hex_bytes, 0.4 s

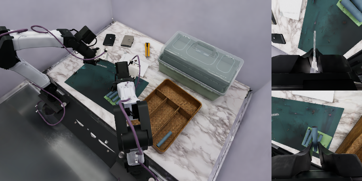R -64 738 472, 3 78 63, 92 22 -32, 17. L -240 717 632, 45 88 14, -16 24 -96, 6. Camera 831, 0 85 52, 100 0 0

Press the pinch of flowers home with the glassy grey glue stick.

6EB8807AB58265B997E1C6428858B07DE9624E7FFF
